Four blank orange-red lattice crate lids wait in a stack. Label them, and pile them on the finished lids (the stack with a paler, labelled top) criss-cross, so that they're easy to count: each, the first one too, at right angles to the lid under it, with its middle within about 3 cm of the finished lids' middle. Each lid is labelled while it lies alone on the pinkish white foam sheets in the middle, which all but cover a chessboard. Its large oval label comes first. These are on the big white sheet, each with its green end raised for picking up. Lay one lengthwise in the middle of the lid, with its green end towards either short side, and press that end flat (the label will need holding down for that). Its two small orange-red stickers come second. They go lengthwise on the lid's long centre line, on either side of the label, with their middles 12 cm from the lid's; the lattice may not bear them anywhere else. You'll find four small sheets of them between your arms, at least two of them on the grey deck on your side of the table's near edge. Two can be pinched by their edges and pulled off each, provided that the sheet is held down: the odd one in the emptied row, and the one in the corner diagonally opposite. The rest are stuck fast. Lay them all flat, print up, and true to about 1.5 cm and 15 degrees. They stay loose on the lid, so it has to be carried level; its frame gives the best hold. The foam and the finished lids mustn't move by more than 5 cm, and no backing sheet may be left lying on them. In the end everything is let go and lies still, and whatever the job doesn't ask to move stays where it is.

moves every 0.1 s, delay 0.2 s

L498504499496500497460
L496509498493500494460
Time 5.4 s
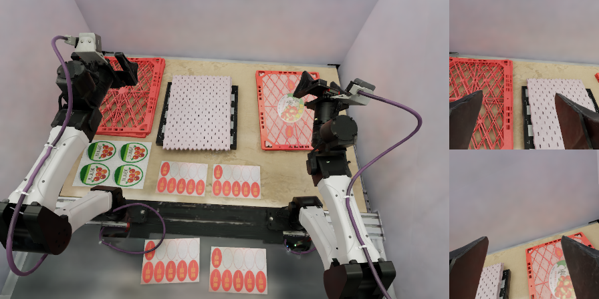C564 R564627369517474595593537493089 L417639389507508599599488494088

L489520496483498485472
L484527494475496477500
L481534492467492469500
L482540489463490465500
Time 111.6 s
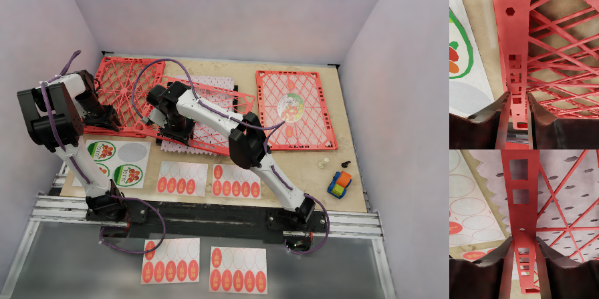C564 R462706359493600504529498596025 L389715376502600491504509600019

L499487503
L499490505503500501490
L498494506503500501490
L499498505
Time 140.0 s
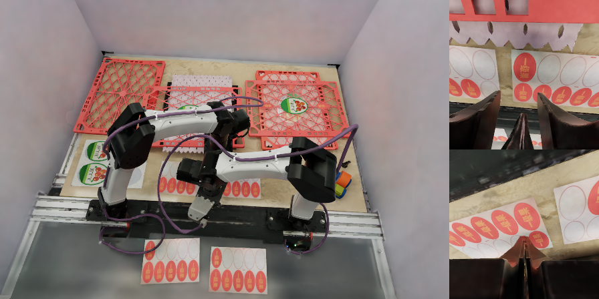C564 R489713313498600501408498540000 L489709336490600501599510498045

L501508496496500500500
L500508497497500501500
L499507498
L499504500
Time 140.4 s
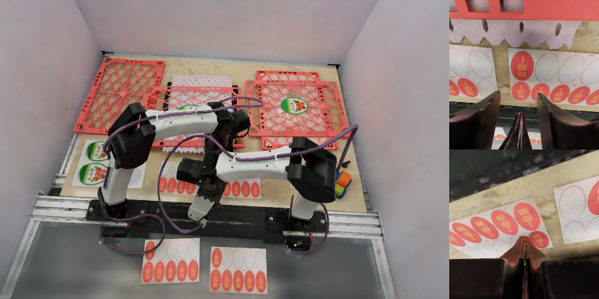C564 R489713313498600501408498540000 L490710335491600498600509498045

hold
hold
hold
hold
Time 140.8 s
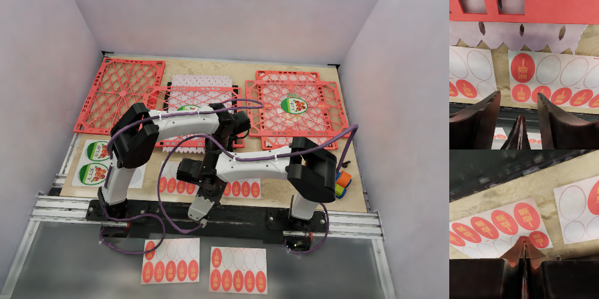C564 R489713313498600501408498540000 L490711335490599497599510498045

hold
R497504505 L503511502501500499500
R495507511 L506523503502500498500
R494515512 L505528502
R494521512 L503527501501501499500
R495522509 L501520501501501500500
R498522506 L500515500
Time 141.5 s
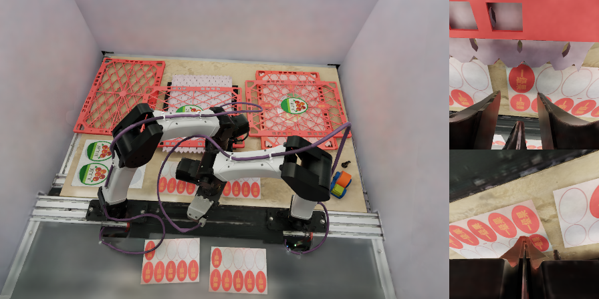C564 R488716315499600501409499541000 L490718335490599497599510498045

R503521503 L498513500
R506520502 L497514500
R507519501 L497513500
R507518500 L497513500
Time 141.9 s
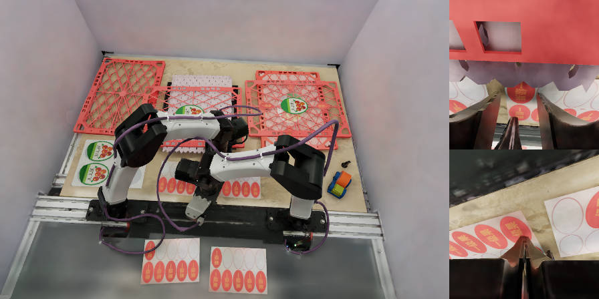C564 R486721316498600502409497540000 L490720335492600497600508498045

R507514500 L497513500501501502494
R508513500 L497513500501501502494
R508513501 L496513500501501503491
R508513501 L494512500501501504495
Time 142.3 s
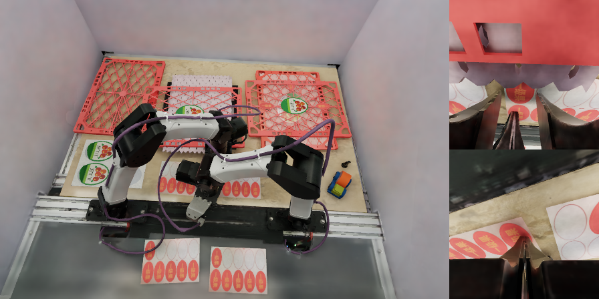C564 R486722316497600502409497540000 L491720335493600496600507499039

R508513501 L494512500501501504494
R508513501 L493512500501501504500
R508513501 L492512500501501504494
R508513501 L492512500501501504494
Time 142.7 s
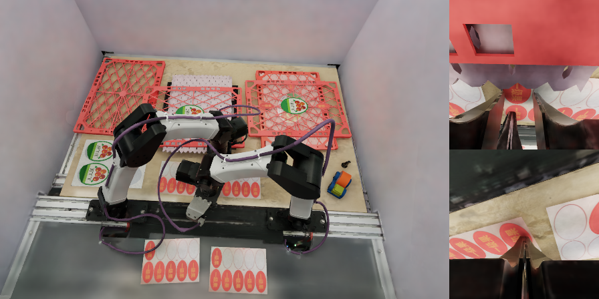C564 R486722316497600502409497540000 L491720335494600496600506499035

R507513500 L492512500501501504490
R507513500 L492512500501501505490
R507513500 L493512500501501504494
R508513501 L494512500501501504500
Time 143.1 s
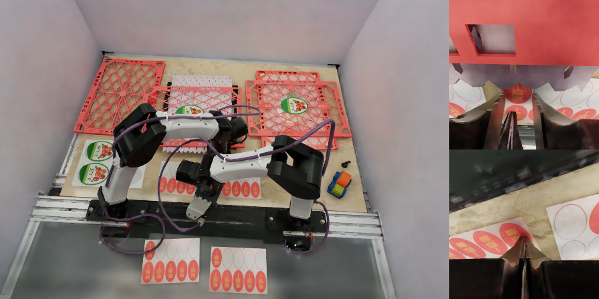C564 R486722316497600502409497540000 L491720335494600496600506499032

R508513501 L494512500501501504500
R508513501 L494512500501501504500
R507513501 L494512500501501504506
R508513501 L494512500501501504500
R508513501 L494512500501501504500
R508513500 L494512500501501504500
R507513500 L494512500501501504500
R507513500 L494512500501501504500
R508513501 L494512500501501504500
R508513501 L494512500501501504500
R508513501 L494512500501501504500
R508513501 L497506500501501504500
R508513501 L499500500501501504500
R508513501 L499496500501501504500
R508513500 L500492501502501504500
R507513500 L500488502502501503500
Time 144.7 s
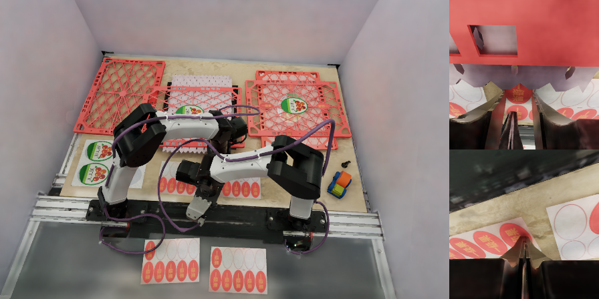C564 R486722316497600502409497540000 L491720335493600496600507499032

R508513500 L500483503502501503500
R508513501 L500478503502501502500
R508513501 L500474503502501502500
R508513501 L500470502502501501490
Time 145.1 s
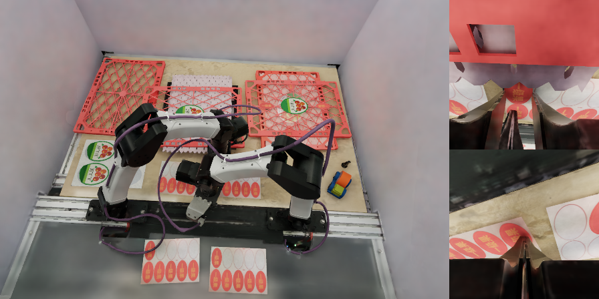C564 R486722316497600502409497540000 L491719335491600496600509499032

R507513501 L501465501
R508513501 L502469501503501499504
R507513501 L502473501503501499500
R507513500 L502477501503501498500
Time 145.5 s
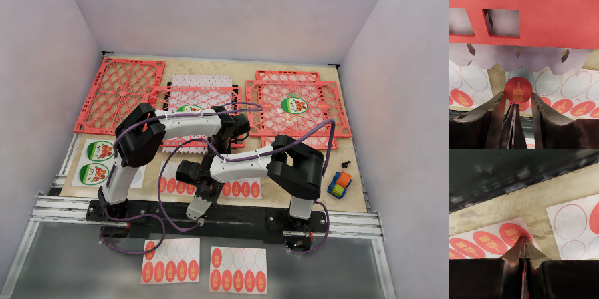C564 R486722316497600502409497540000 L490715335489599495599511498031

R507513500 L503477502503501498490
R508513501 L505478502503501497490
R508513501 L505478503503501497504
R508513501 L505480502503500496500
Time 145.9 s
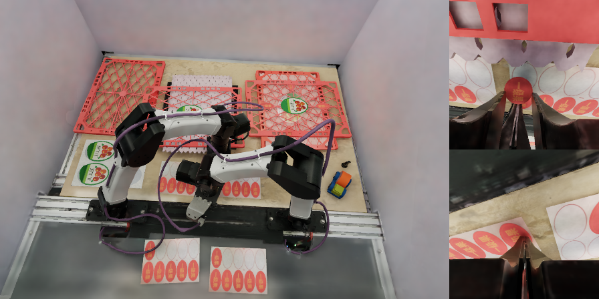C564 R486722316497600502409497540000 L490714335488599495599512498031

R508513500 L503484501503500497500
R508513501 L502491500502500498490
R507513501 L501498499
R508513501 L501503499500500501504
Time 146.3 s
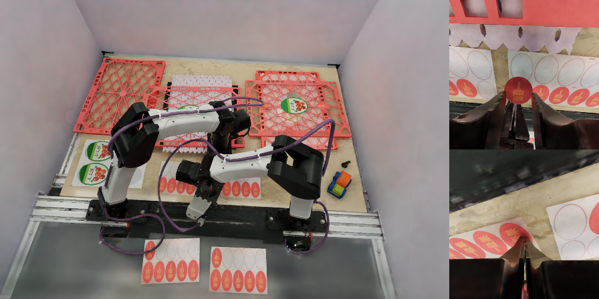C564 R486722316497600502409497540000 L491708336491600498600509498031

R507513500 L500504500
R508513500 L500504500
R508513500 L500504500499500500490
R508513501 L500504500
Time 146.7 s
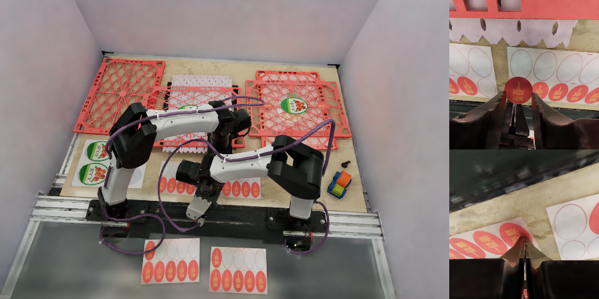C564 R486722316497600502409497540000 L491708336491600498600509498031

R508513501 L500504500499500500504
R508513501 L501504500
R508513501 L500504500
R508513501 L501504500499500500490
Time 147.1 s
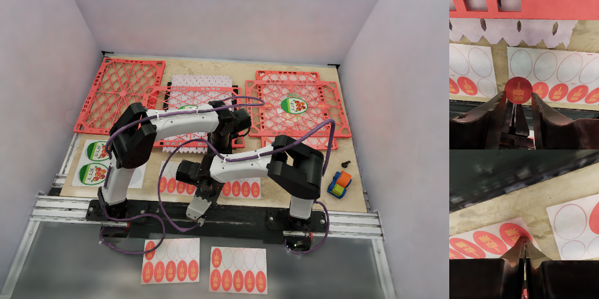C564 R486722316497600502409497540000 L491708336491600498600509498031

R508506500 L498497502499501500490
R508499500 L496490504499503501504
R512480500 L481487519499515500500
R516461501 L465484533499527500500
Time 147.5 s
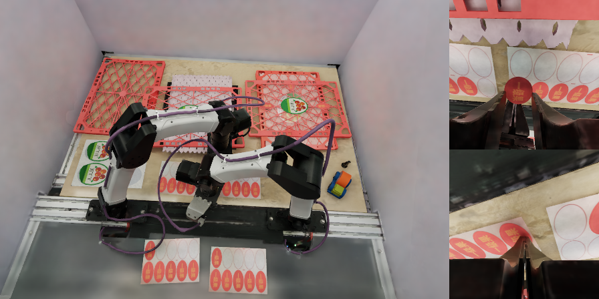C564 R486722316497600502409497540000 L491708336491600499600509498031

R538457501500499499540 L445486548499539501490
R557459502500499500540 L436483554499548500490
R574475501500499499536 L435481555499555499504
R583492499499499495506 L436480555500559498500
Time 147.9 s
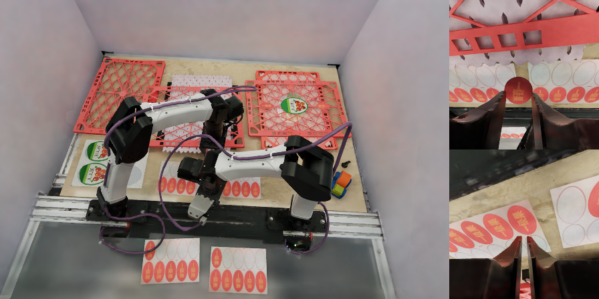C564 R490711316493600503409493541037 L479706349490600499596509474031

R566500497498497494500 L436481555501561498500
R548502497498497494500 L435485555501562498490
R528502498499497496500 L434488556501563498490
R518504497499497496500 L435491557501563498504
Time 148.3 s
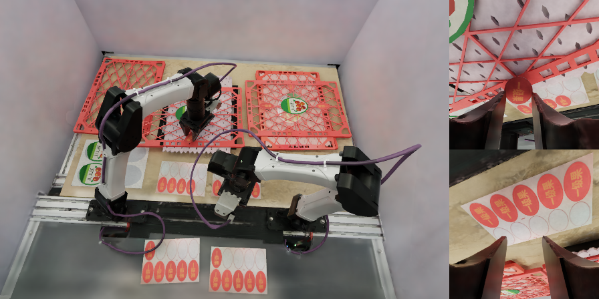C564 R510708316494600503409493542043 L461703368493600502573506432031

R514504497499498496500 L437495557501561499500
R512504498499498496500 L440500555500560500500
R512504498499498497500 L457514539499548501490
R512504498499499497500 L474525524498536501490
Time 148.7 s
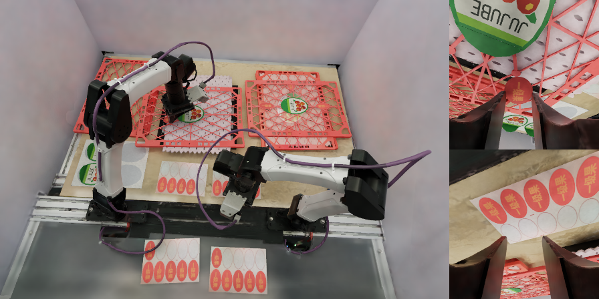C564 R512708316495600503409494540043 L440701388497600507526507404031

R511503498499499497500 L490525510498523500504
R507501499 L499523503498515500500
R503500500 L501517501499509500500
L501512500499506499490
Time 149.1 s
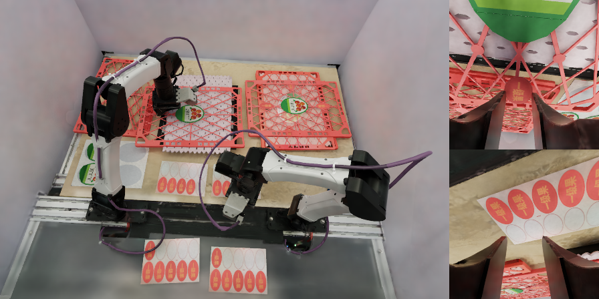C564 R515708315497600502408497539043 L435706392498600506505506400031

L500509498499504500490
L500508497498504500504
L500507496498503500500
L500507496498503500500
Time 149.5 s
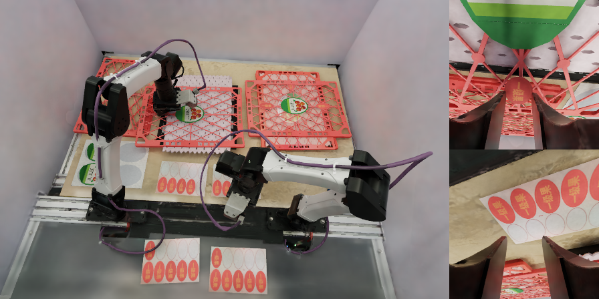C564 R515708315498600502408497539043 L435707393498600507503507400031

L500506496498502500490
L500504498
L501502499499501499504
hold
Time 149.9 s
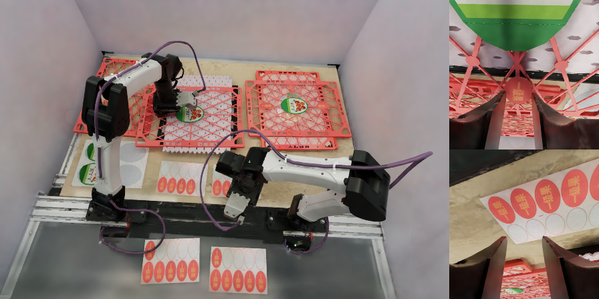C564 R515708315498600502408497539043 L435708392498600506501506400031

hold
L501501499499500499490
hold
L501501499499500500504
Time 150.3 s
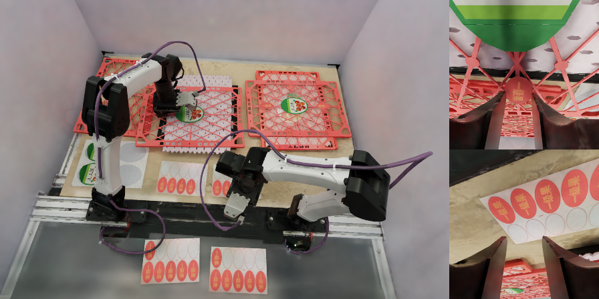C564 R515708315498600502408497539043 L435709392498600505500505400031

hold
hold
L500498501501499500490
L500498502
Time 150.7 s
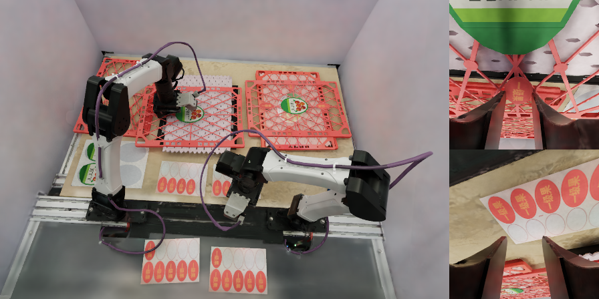C564 R515708315498600502408497539043 L435709392498600505500505400031

L500498502501499500504
R500500500500505500500 L502499503501500500500
R500500500500510500500 L504501504501501500500
R501499501500524500500 L504502504501501500490
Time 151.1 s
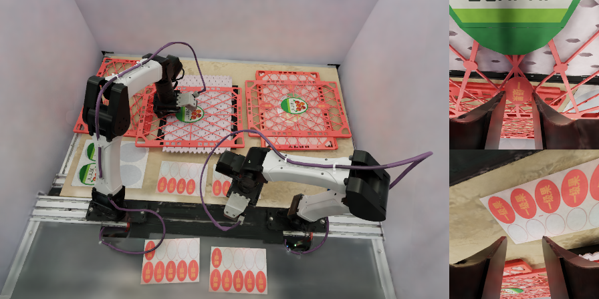C564 R515708315498600502408497540043 L435709392498600505500505400031

R501499501500536500500 L504503504
R500498502500548500500 L503503504501501499504
R498496503500556501500 L503503504
R496494504501561502500 L503502504501501499514
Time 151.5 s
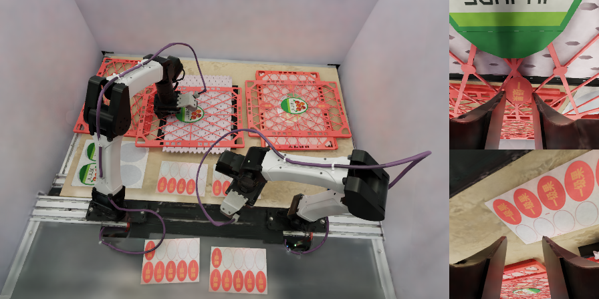C564 R517709315500600502425499566043 L436710392498600504500504400031

R497494504501563502500 L503502504501501499509
R497495503501563502500 L502502504501501500507
R497495503501564502500 L502502504
R497495503501564502500 L502488504
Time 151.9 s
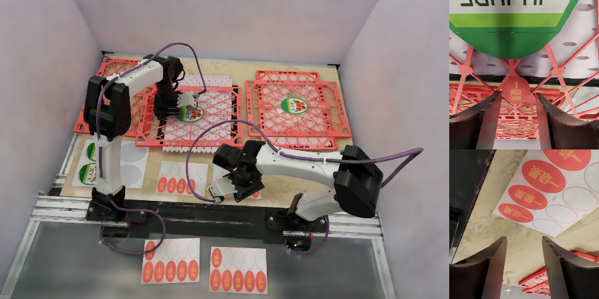C564 R518709318501600502466499594043 L436710392498600504500504400041

R497494503501564502500 L502474504
R498495503501563502500 L511461489507498496500
R498495503501563502500 L519452470511496493500
R499495502501563501500 L531461441518493487460
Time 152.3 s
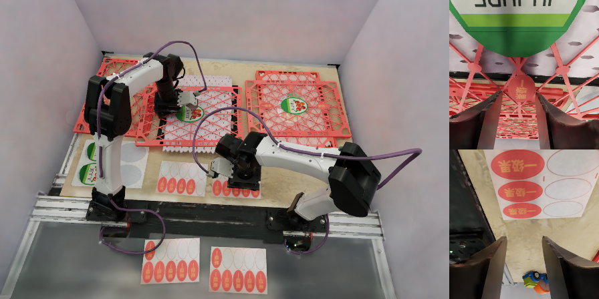C564 R521708320502600502532498595043 L437707393499600507500507400040

R499494502501563502500 L542465430526489481460
R499494502501563502500 L549477428532486476475
R499493502502563502500 L554486437534484473500
R500493501502562502500 L559494446533482472500
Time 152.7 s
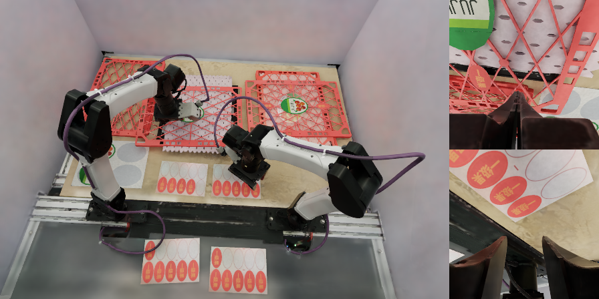C564 R525707321503600500580497560043 L446700364512597523503523403000

R502494500502562501500 L561496451530481473500
R503506498501552501500 L565492456527480473500
R503518497500542500500 L567488459525479474500
R501521498500527500500 L570486463521479475500
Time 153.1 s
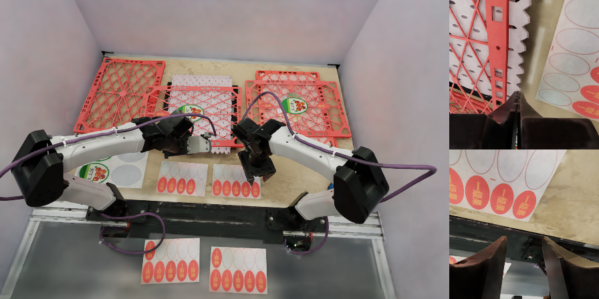C564 R527706322502600501599498514043 L461702343528586542509541409000

R496518503501516501500 L571487465518479477500
R491510508503509502500 L573491469514479481500
R491506508503505502500 L579486472513480481500
R493505506502504501500 L585481473512482479500
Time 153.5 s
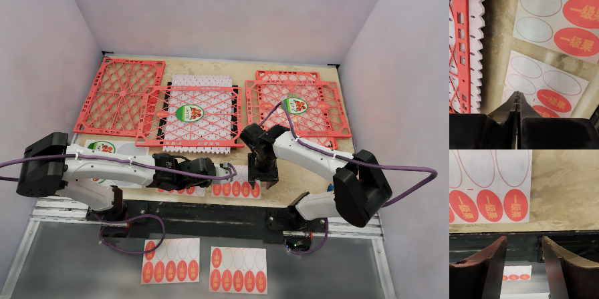C564 R530711319504600498600496493043 L484705323535575556520552417000

R495504505501503501500 L584482472511485480500
R496504504 L565493479509486484500
R497504503 L546504487507488488500
R497503502 L521507499506489491500
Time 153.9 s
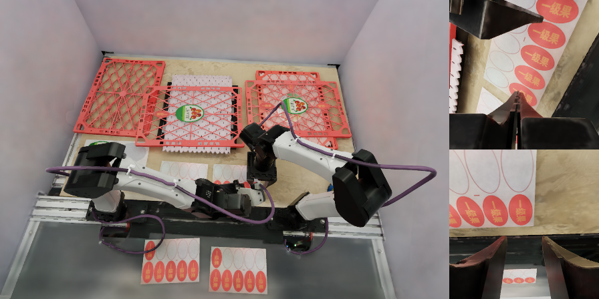C564 R529711320503600499600497492043 L507705311540567562530554421000

R498502502 L510503506505491492500
L508493508505492491500
L508487508505493490500
L506487508505494491500
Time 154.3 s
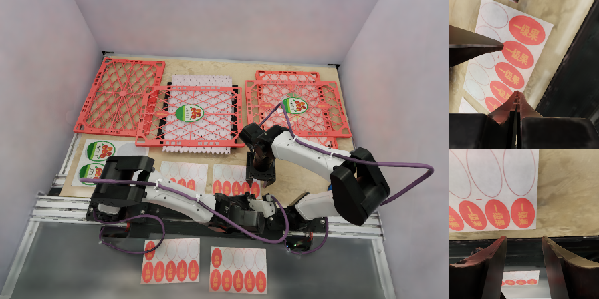C564 R528712320503600500599497490043 L511711308538566564533555424000

L505488509504494492500
L504489509504494493500
L503489508504494494500
L503490506504495495500
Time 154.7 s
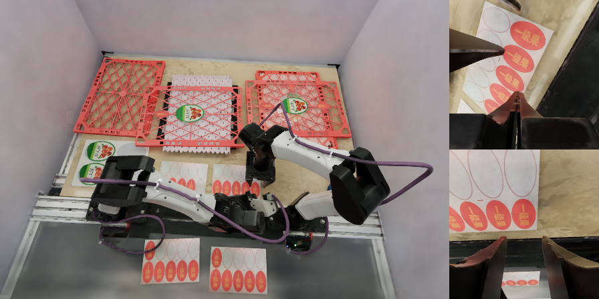C564 R528712320503600500599497490043 L512710308539565565536555424000

L502491505503496496500
L502493504502498497500
L503495502
L502496500
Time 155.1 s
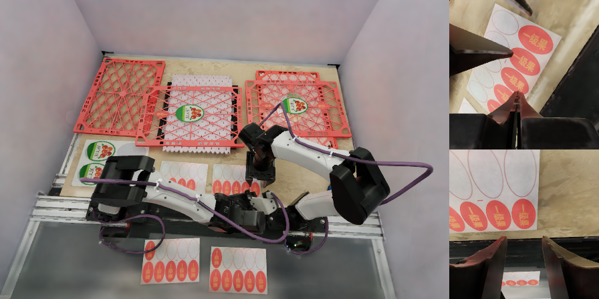C564 R528712320503600500599497490043 L512709310539561569541556428000

L502497499
L501497499
L501497499
L501497499
L501497499
L501497499
L501498499
L501498500
L501498500
L501498500
L501498499
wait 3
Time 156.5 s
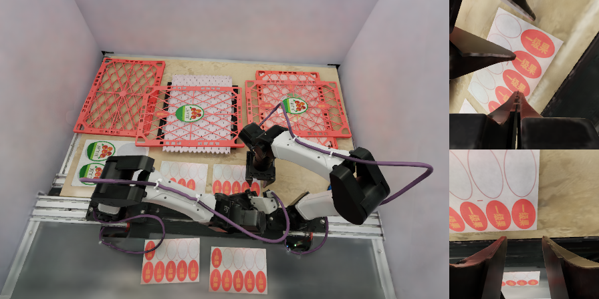C564 R528712320503600500599497490043 L513708310539560569542555428000

hold
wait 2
R498512502502500501500 L504504505
R495526505503501502500 L508508511501499500500
R497530503 L509516512
